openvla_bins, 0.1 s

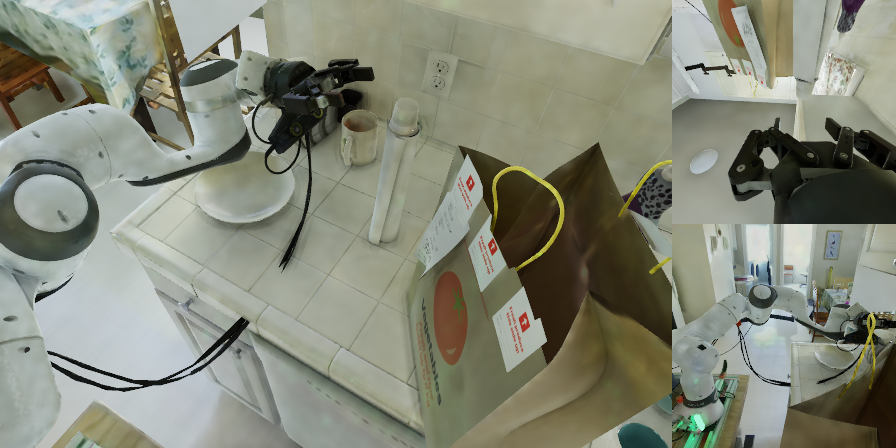R 33 -215 721, 75 21 -62, 59 -63 51, 80. Camera 762, 0 -62 -78

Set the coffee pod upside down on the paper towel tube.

128 128 128 128 128 128 233
